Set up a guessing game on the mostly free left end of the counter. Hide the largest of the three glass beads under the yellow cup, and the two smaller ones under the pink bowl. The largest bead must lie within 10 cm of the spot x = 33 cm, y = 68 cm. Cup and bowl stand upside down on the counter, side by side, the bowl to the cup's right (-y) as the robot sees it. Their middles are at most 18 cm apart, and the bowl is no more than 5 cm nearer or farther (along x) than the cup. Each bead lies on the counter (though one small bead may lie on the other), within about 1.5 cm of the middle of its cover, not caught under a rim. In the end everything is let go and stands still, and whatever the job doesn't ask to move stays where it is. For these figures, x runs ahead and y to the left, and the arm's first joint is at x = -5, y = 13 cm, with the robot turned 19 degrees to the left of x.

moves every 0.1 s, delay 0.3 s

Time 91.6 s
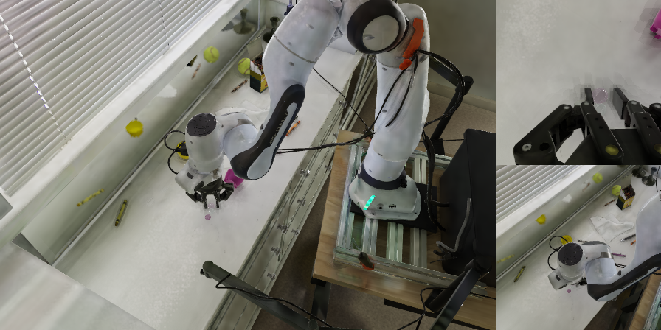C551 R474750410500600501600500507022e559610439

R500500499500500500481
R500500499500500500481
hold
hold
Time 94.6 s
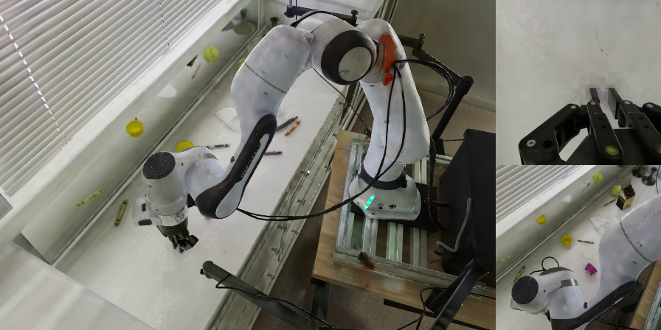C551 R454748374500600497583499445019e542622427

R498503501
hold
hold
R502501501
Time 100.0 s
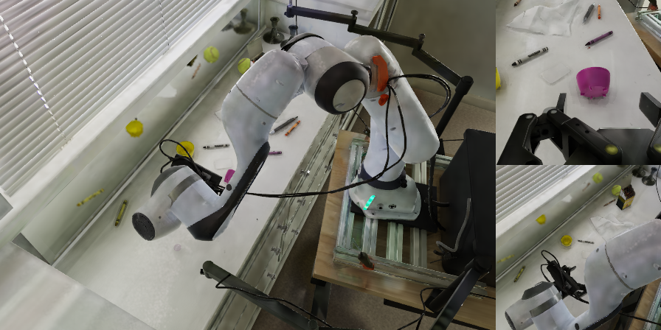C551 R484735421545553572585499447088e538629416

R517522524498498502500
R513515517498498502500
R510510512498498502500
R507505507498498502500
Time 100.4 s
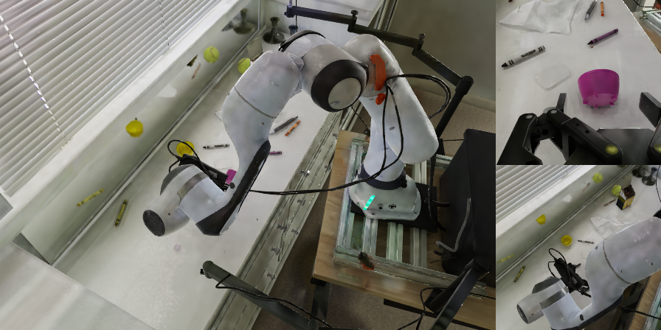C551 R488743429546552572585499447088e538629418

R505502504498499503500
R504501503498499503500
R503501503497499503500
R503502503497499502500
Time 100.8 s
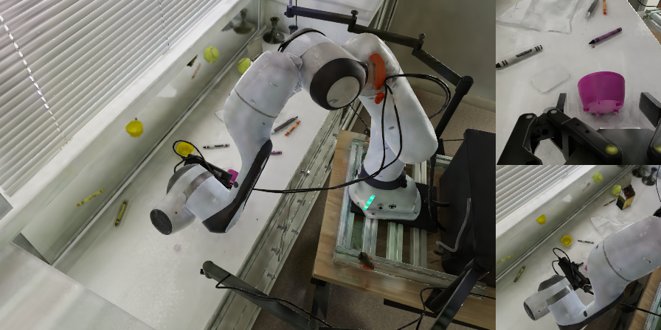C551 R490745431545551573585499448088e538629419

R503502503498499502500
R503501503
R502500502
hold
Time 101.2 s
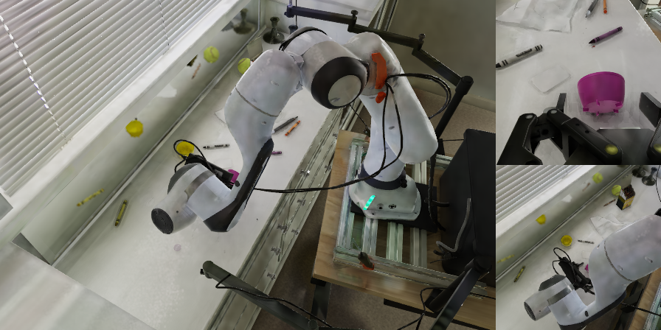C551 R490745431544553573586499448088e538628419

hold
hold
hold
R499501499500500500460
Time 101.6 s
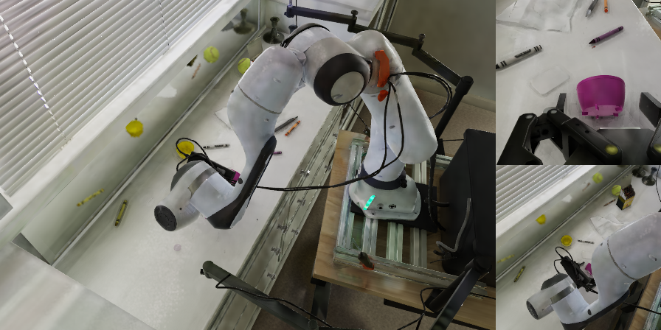C551 R491745432543554572586500449088e539626419

R499501499500500500460
R500501499500500500460
R500501499500500500460
R500501499500500500460
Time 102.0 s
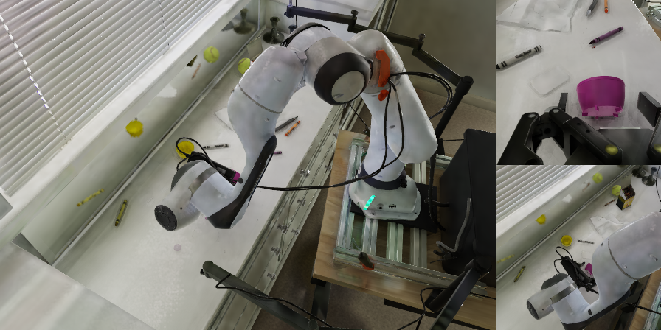C551 R491745432543554572586500449076e540626419

R500501499500500500460
R500501499500500500460
R500501499500500500460
R500501499500500500460
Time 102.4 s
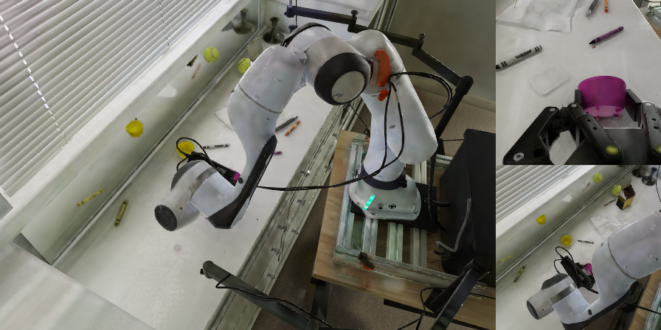C551 R491745432543554572586500449055e540626419

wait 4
R500495500
R500488500
R498477498495500501490
R497466495491499503490
R494467489481497506490
R493473483471495509490
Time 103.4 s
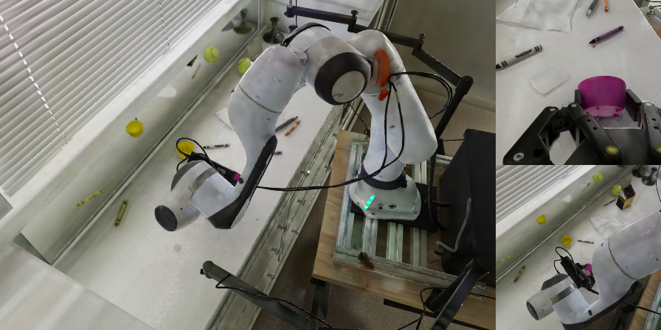C551 R490745431543554572586500449055e541625420

R494481478463493512490
R495486477459492514490
R497489477457492515490
R497491477457492515490
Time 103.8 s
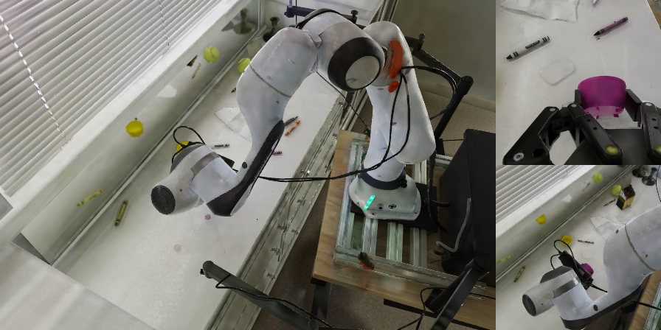C551 R485739426534573559588498453055e549617424

R496492477458491516490
R494492476458491517490
R493492476459491517490
R491491476459491518490
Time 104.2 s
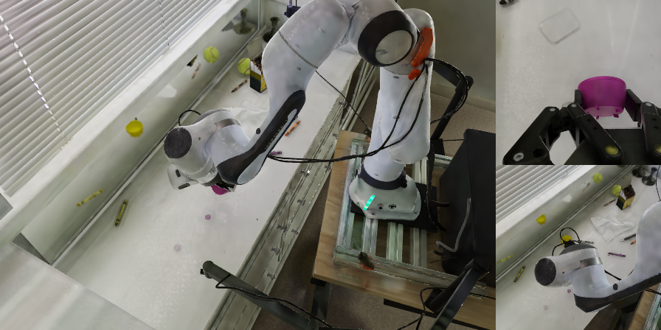C551 R481739418518596523592492461055e563608429

R488492476460491519490
R486494476460491519490
R485500476461492518490
R483506476462494517490
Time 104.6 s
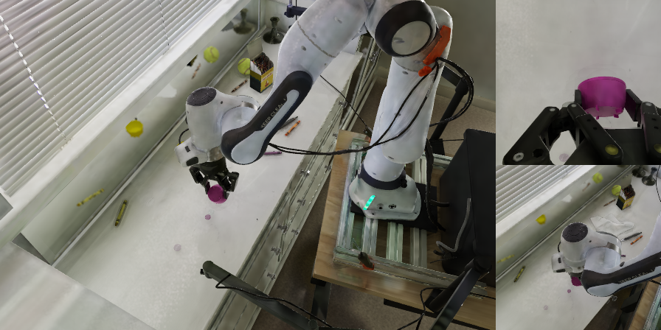C551 R478738410502598480595492470055e570604432

R483510479469495514490
R484512482475496510490
R484505485484496507490
R483497486489497505490
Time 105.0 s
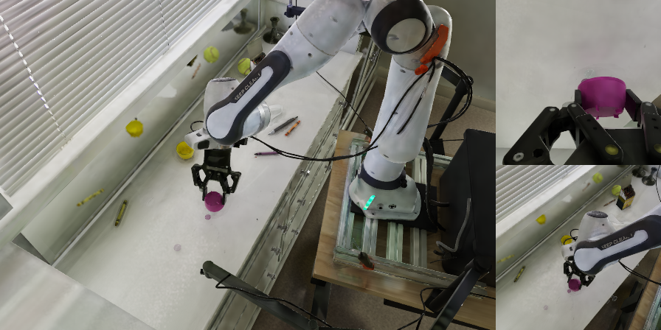C551 R476740404489584446597497476055e568605435

R484491488493498505490
R486488489494498504490
R488488491495498504490
R488489492495498504490
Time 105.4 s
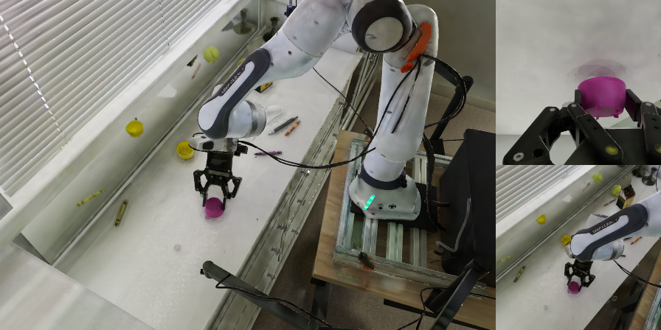C551 R476745403488578438597497477055e563608438

R490491494496499503490
R494495497497499502490
R497499499
hold
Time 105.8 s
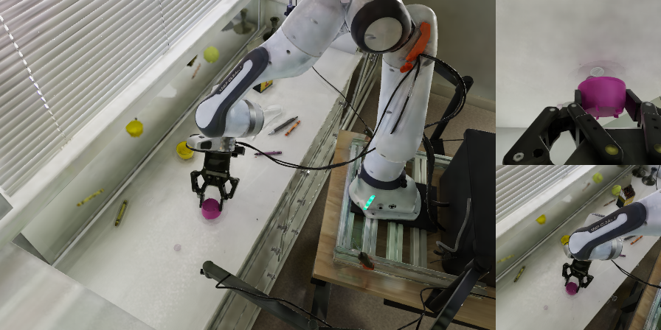C551 R473742401486575436598499479055e563608438

R500502501
R501502501
hold
hold
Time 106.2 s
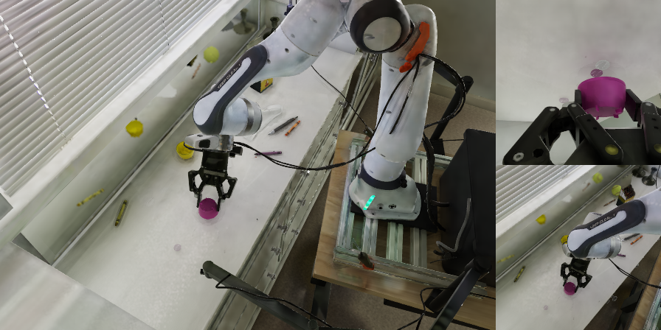C551 R472741400486574434598500479055e562608438

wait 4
R500502500
R500505500501500500490
R501511501502500501490
R501517502
R500520502503500501490
R500521503503501501490
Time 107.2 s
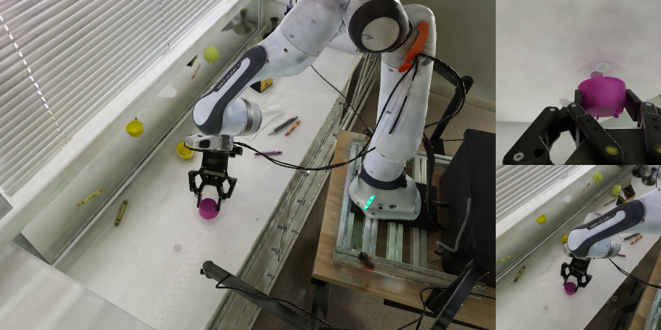C551 R473742401486574434598500479055e562609439

R499518502503501501490
R498514501503501501490
R497509501503501501490
R496506501503501501490
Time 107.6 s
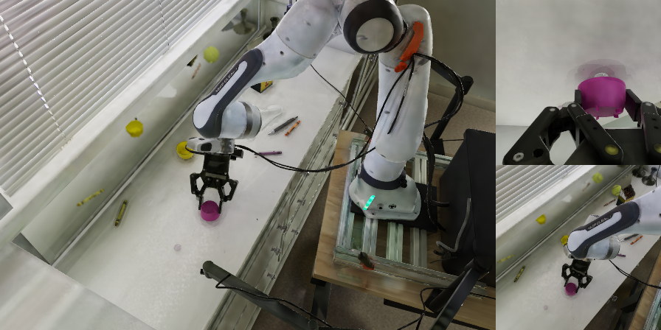C551 R473746401486574434598500480055e560610440

R496504501503501501490
R496504500
R497504500
R498504499
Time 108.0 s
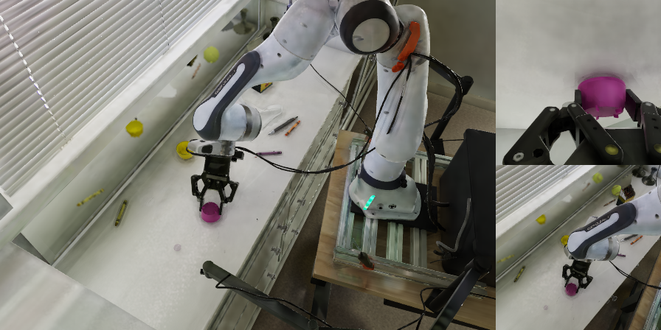C551 R473748401486574434598500480055e558610440

R499503499
hold
hold
hold
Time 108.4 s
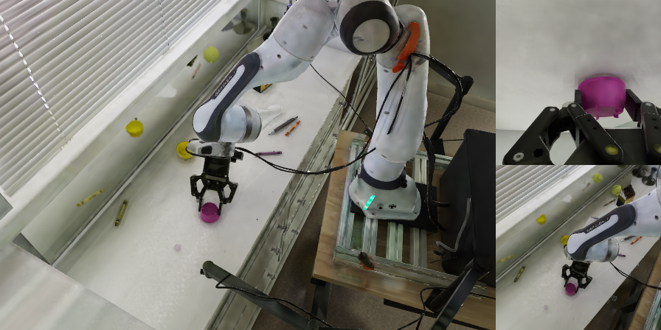C551 R473749401485576436598502479055e558611440

hold
R500499501500500500533
R500499501500500500533
R500499501500500500533
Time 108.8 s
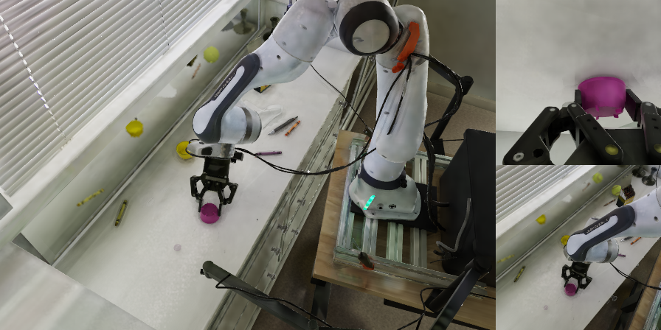C551 R473749401485576436598502479055e558611439

R500499501500500500526
R500492501500500500517
R500486501500500500508
R499474504503499500500
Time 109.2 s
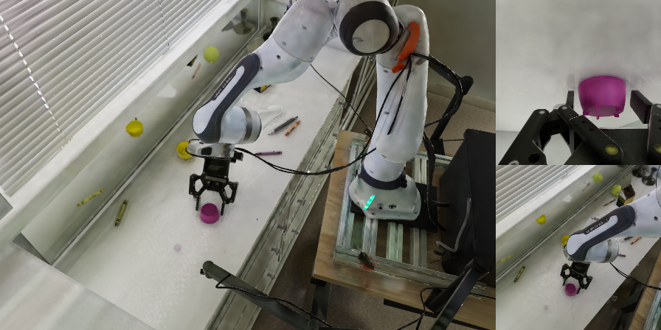C551 R473749401485576436598502479080e558611439

R500463508507498499500
R498464518518496499500
R497469526528494499500
R494479533537493500500
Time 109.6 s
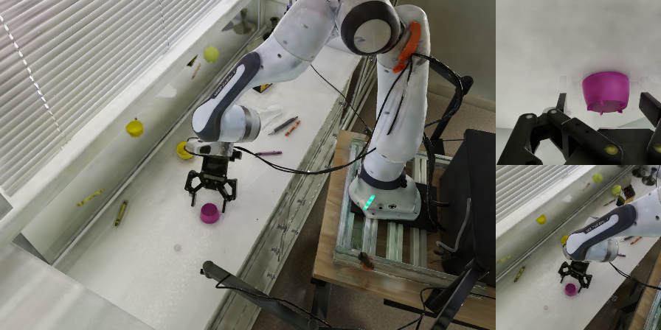C551 R471746402484577438598503479088e560609438

R491487536542493500500
R492493535540493500500
R494496528531496501500
R492497530531496501500
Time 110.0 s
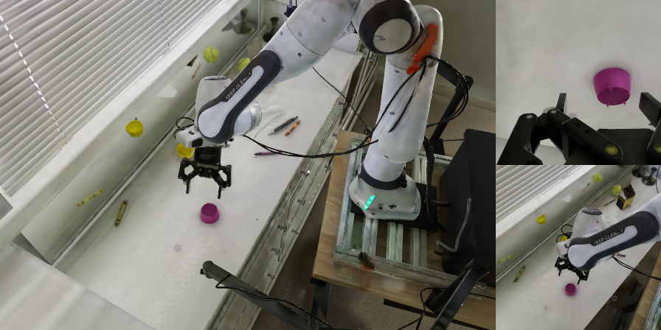C551 R467738411488593464599508489088e566606435

R494498525523497501500
R491497531529496501500
R488497536534495501500
R486498542541494500500
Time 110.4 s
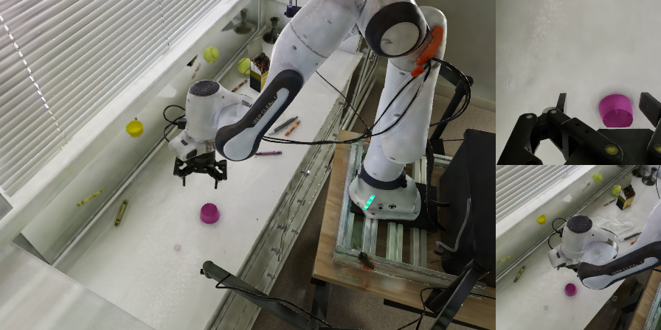C551 R465738419488599495599511499088e567606432

R483498544544494501500
R480497545546494501500
R477497546546494502500
R476496545545494503500
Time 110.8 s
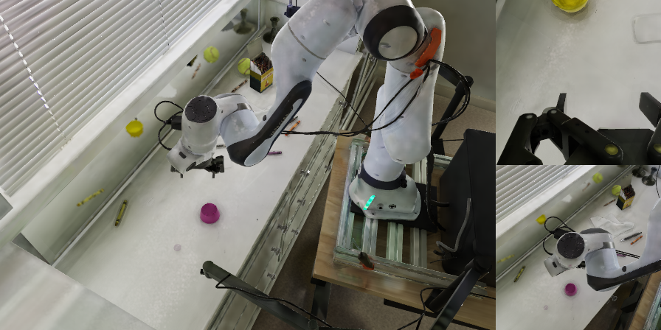C551 R462737429486595529599511512088e564607430

R475495543544494503500
R478495536536495503500
R481495528528496503500
R485495518518498503500
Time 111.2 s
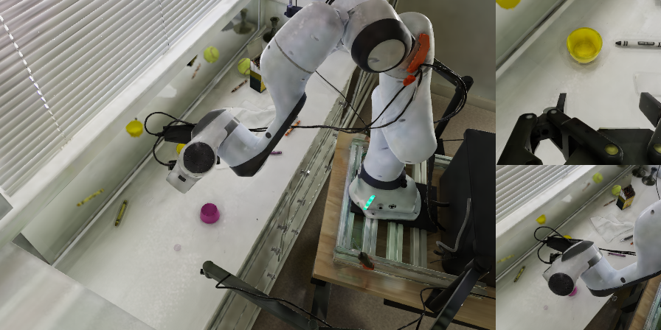C551 R458736442482573566597503523088e557611425

R489494513511499504500
R492493509507500504500
R494492507505500504500
R496492506504500503500
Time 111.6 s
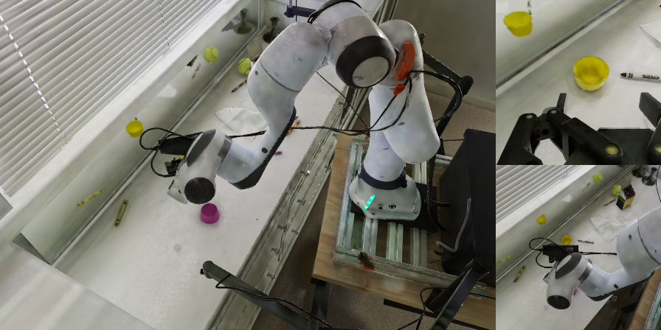C551 R454737447479558579596498527088e551616422

R496493506504500503500
R498495504503500502500
R499497503
hold
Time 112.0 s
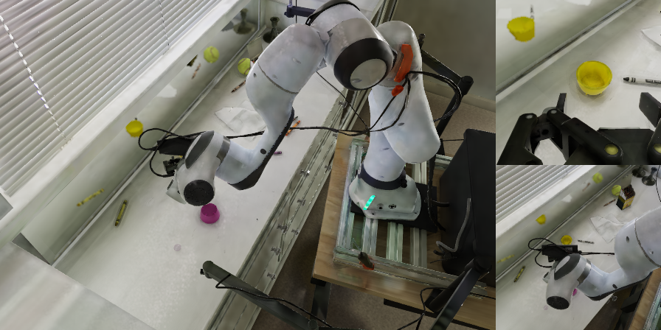C551 R453736448478556580596499527088e550616421

hold
hold
hold
R499503503
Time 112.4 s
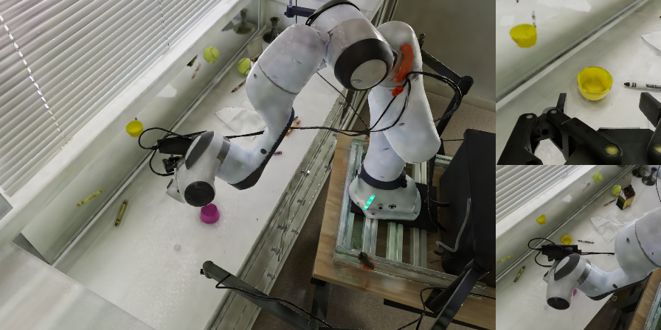C551 R453735449478554581596499527088e550616421

R498506506
R496513514
R493520520
R491525525
R489530527
R489529525
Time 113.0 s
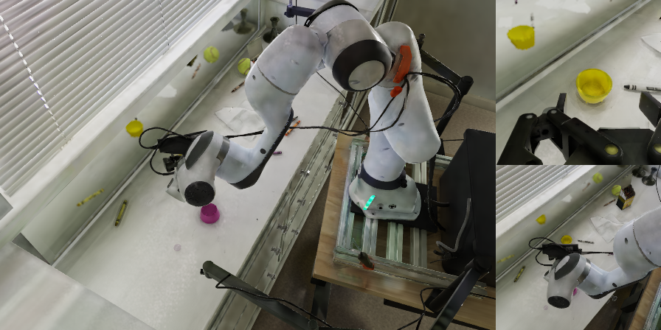C551 R453736452478553582596499527088e548618421

R489526522497499500500
R491520515497499500500
R492514508497499500500
R494509503497499500500
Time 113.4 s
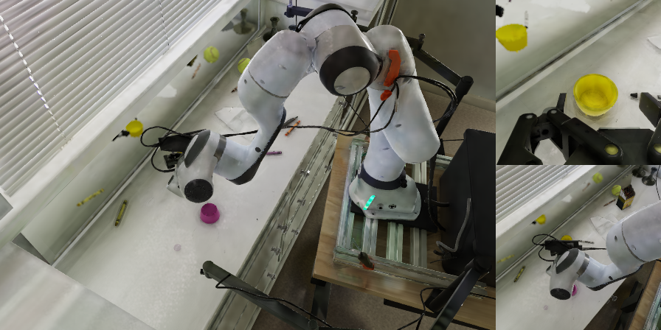C551 R451743460478552583596498526088e545621423

R495506500496499501500
R496505499496499501500
R497505499496499500500
R498505500496499500500
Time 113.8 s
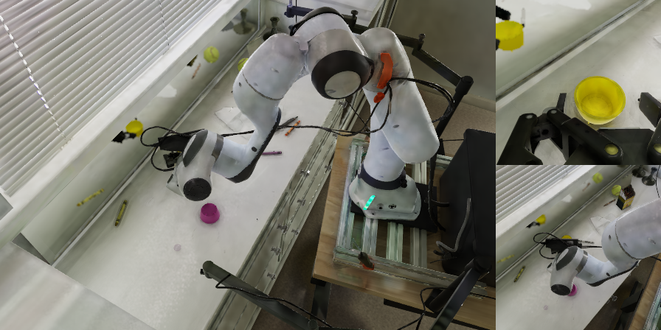C551 R450745462478552583596498526088e542623423

R498505500496499500500
R499504500
R499502500
hold
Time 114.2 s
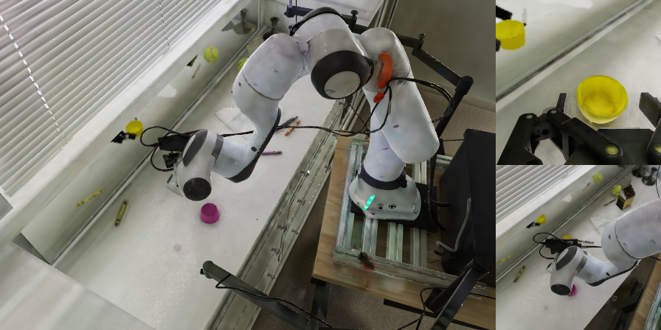C551 R449746462478553582596499527088e542623423

R501500498
R501499498
R501499498
hold
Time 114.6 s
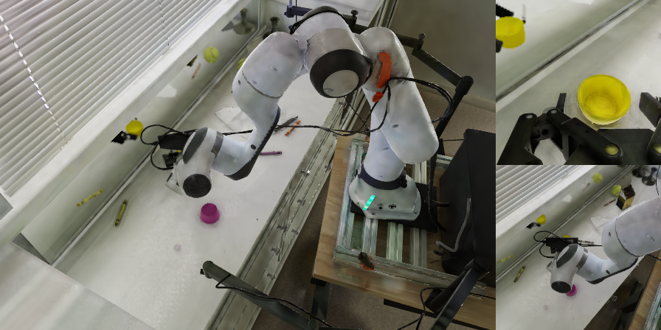C551 R449747463477554581596500527088e542623424

hold
R501498501
R501498501
R501498501
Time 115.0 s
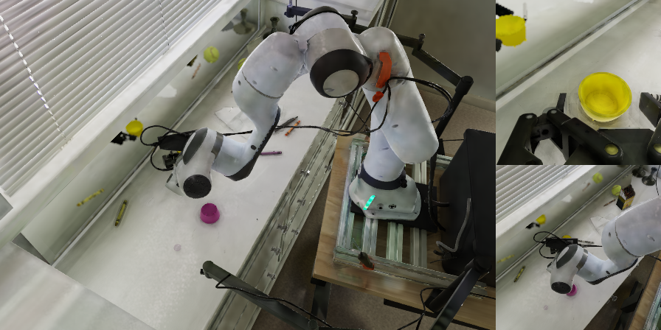C551 R449747462477555581596500527088e542623424

R501498500
R501498500
R501498500501500500460
R501498500501500500460
R501499501501500499460
R502499501501501499460
R502499501501501500460
R501499500500501500460
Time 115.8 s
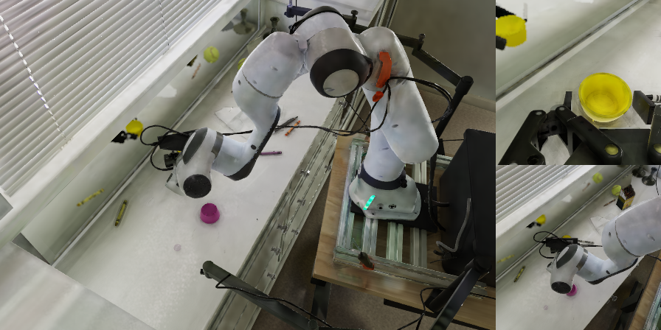C551 R449747462477555581596500527066e542623424

R501500500500501500460
R501500500500501500460
hold
hold
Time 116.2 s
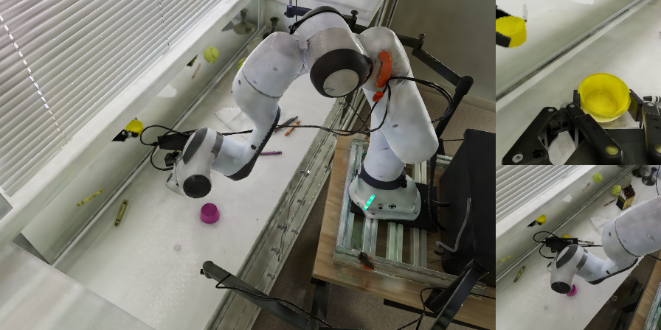C551 R449747462477554581596499527058e542623424

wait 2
R501496499
R501491499
R502485496495502500490
R505480494491504501490
R509483489481508501490
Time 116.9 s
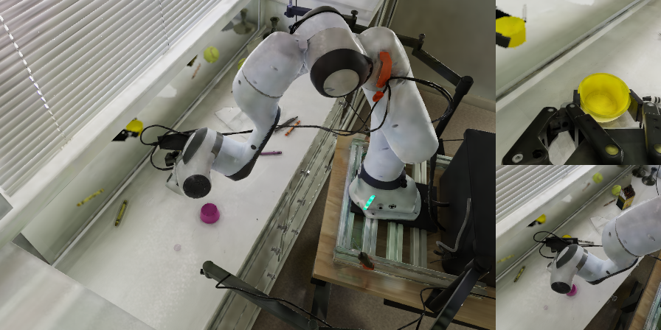C551 R449746463478554581596500527058e543622425

R513489485472511502490
R516496482465513503490
R518498481462515505490
R519500479461516505490
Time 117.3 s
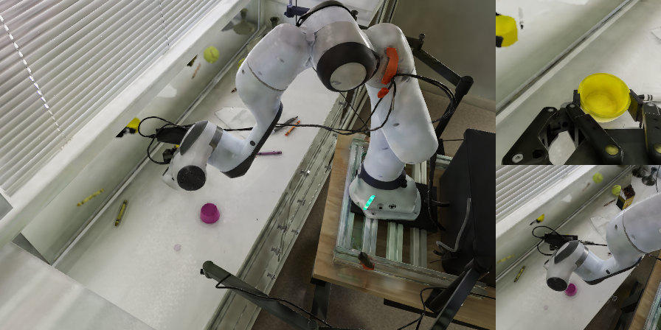C551 R450741459484564575598504518058e547618427

R519501478461516506490
R519501477461516506490
R518500477462516506490
R518499478462516507490
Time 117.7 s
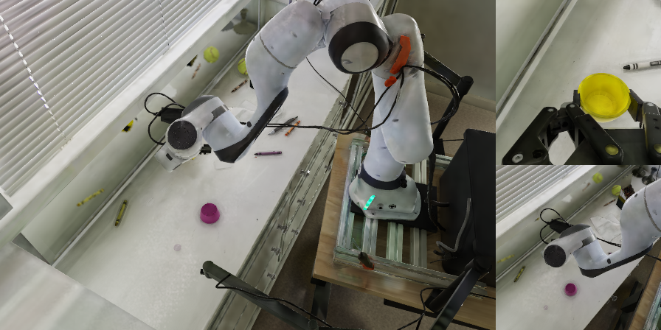C551 R455741454492588547599511497058e554613433

R517498478463516507490
R516498480463516507490
R516498481464517507490
R513500486469515508490
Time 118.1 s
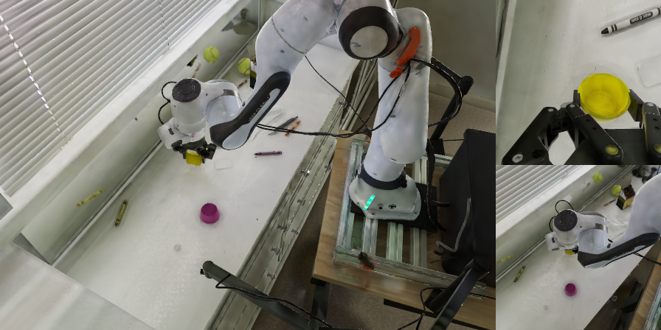C551 R460742446494599509596508474058e560610438

R510503490474513507490
R506509496482509507490
R503513500489506506490
R500514503494503505490
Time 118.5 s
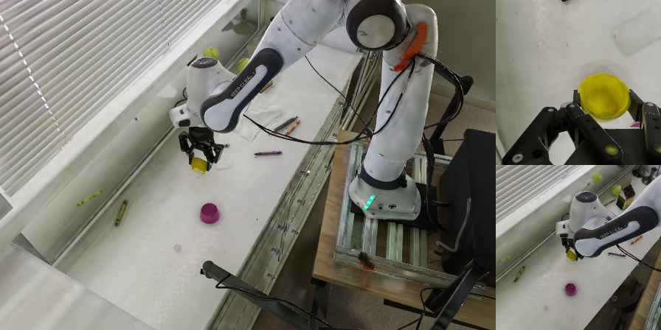C551 R464742438488596474590500457058e564608441

R498514505497502504490
R496511506499501503490
R496508507
R495506507
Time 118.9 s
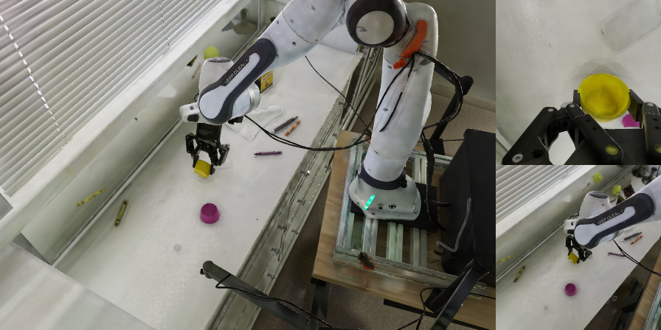C551 R466744437483592464589498454058e564608443

R495504507
R495504507502502502490
R495504508502502502490
R496504506
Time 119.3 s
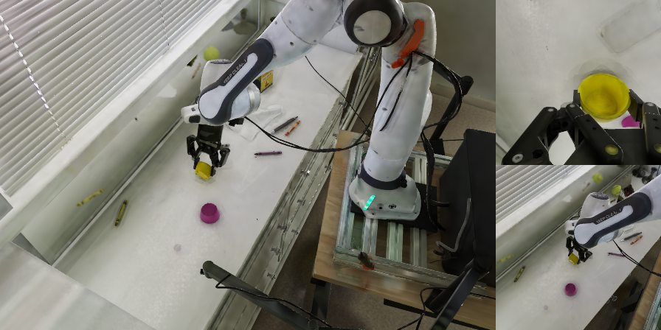C551 R467745437483591463589498454058e563609444

R498504504
R499502502
hold
hold
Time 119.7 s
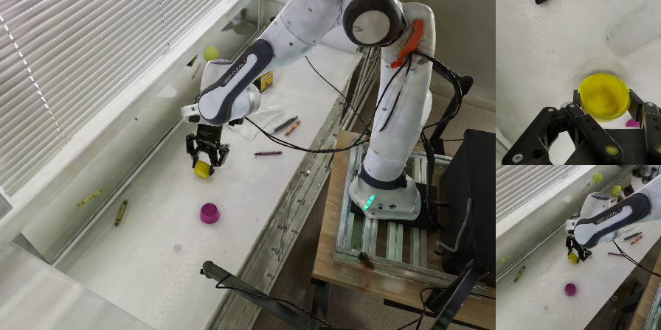C551 R465746438481592464588500453058e563609445

hold
R500499500500500500526
R500499500500500500526
R500499500500500500526
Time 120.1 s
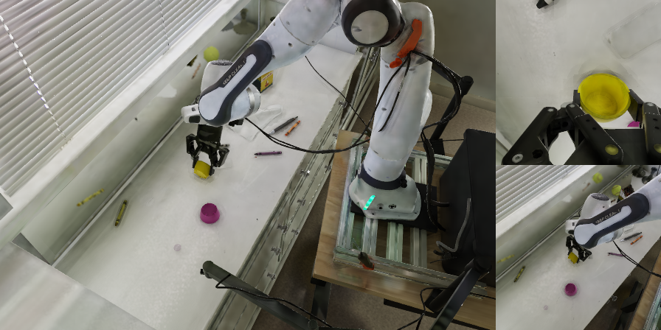C551 R465746439481592465588500453058e562609445

R500498500500500500519
R500499500504500498511
R500499500509500495500
R500500501520500489500
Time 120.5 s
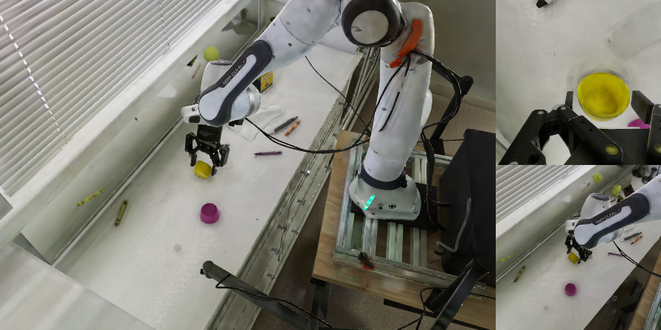C551 R465746438481592465588500453082e562609445

R500500500527500485500
R499498499525501487500
R499497499529502484500
R501497505535503481500
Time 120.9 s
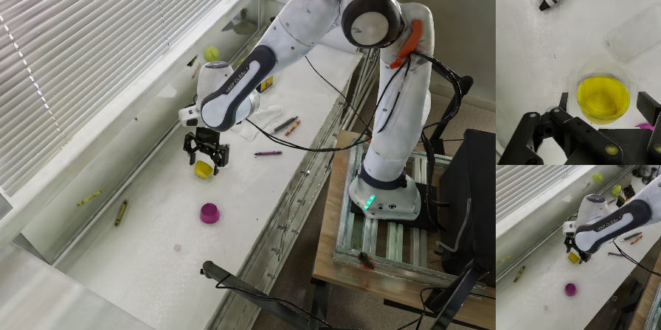C551 R466747439489597477589500454084e561609442

R500497510542503478500
R496499510545503478500
R492501510547503478500
R489503512548503478500
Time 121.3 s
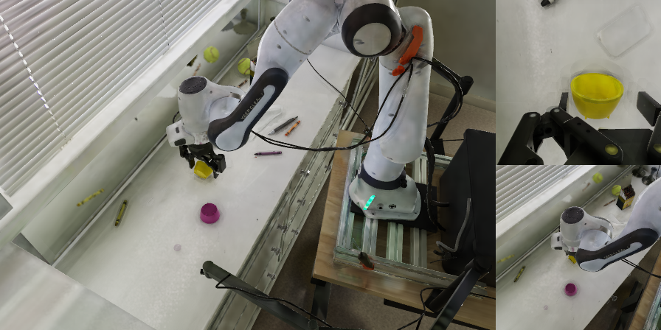C551 R468746437506600508590498455084e557611435

R486503514548503479500
R484503514547502480500
R483503513540502485500
R482502512533502490500
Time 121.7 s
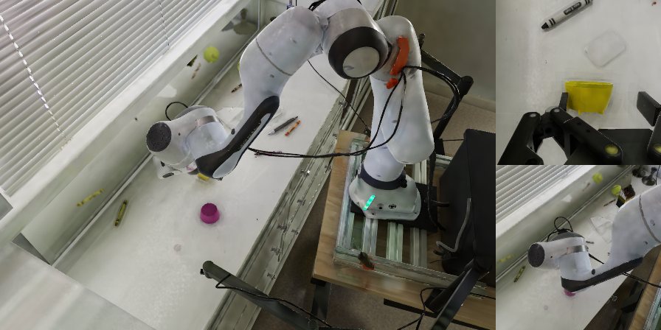C551 R470745436529583547589495455084e547620426

R483499512523502495500
R485495512516501499500
R487491511511501502500
R490488510509501503500
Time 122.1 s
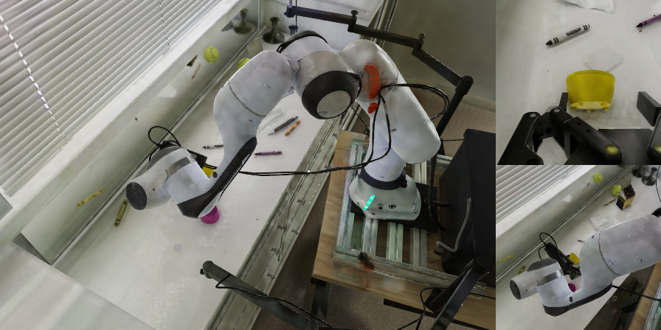C551 R469748437540560569588494454084e535633416

R492488509508501503500
R493489508508500502500
R495493506507500502500
R497497503505500501500
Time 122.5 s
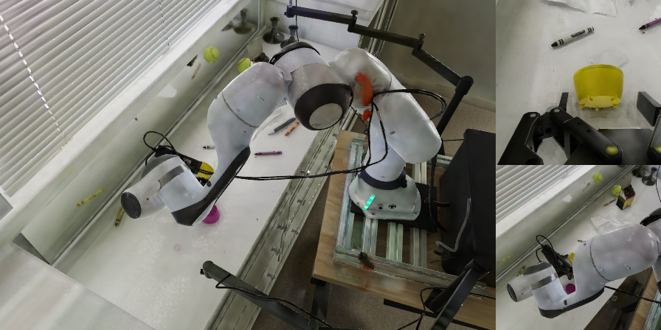C551 R467747438541558571588495453084e532638414

R499501501
R499501501
hold
hold
